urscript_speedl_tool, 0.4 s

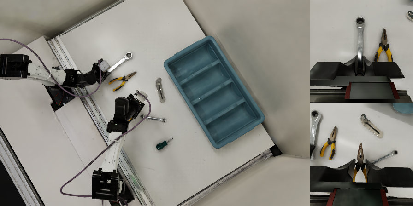R -91 1257 146, 42 70 58, 80 2 -60, 35. L -250 1316 335, 66 52 54, 63 1 -78, 19. Camera 1340, 0 99 12, 100 0 0

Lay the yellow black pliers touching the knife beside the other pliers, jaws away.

speedl(in_tool([0.051, -0.083, 0.076, -0.31, -0.01, 0.31]), a=5) # right
rq_move(255) # right
speedl(in_tool([0.000, 0.000, 0.000, 0.00, 0.00, 0.00]), a=5) # left
rq_move(255) # left
